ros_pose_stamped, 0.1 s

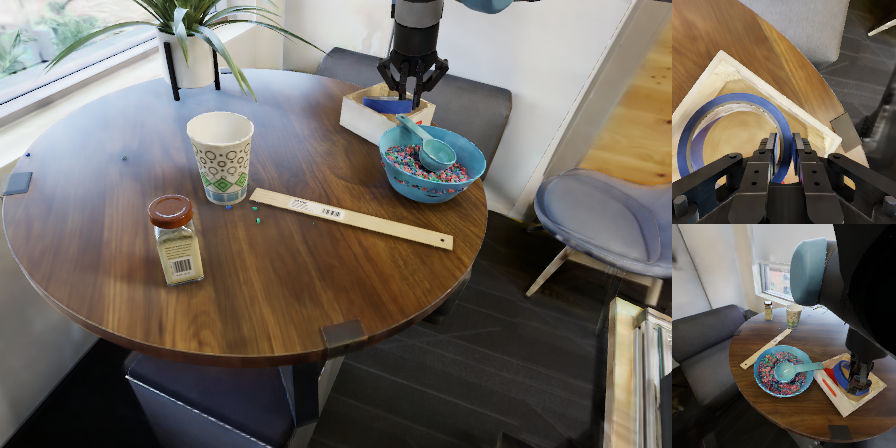R 657 -211 67, -6 -21 -98, -91 -40 14, 14. Camera 426 516 395, 32 -67 -67, -85 -52 11
pose: {position: {x: 0.6567, y: -0.2114, z: 0.0674}, orientation: {x: 0.835, y: -0.539, z: 0.032, w: 0.107}}
gripper: {position: 0.0143}

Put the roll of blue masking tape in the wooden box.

pose: {position: {x: 0.6544, y: -0.2096, z: 0.0542}, orientation: {x: 0.836, y: -0.538, z: 0.029, w: 0.109}}
gripper: {position: 0.0000}
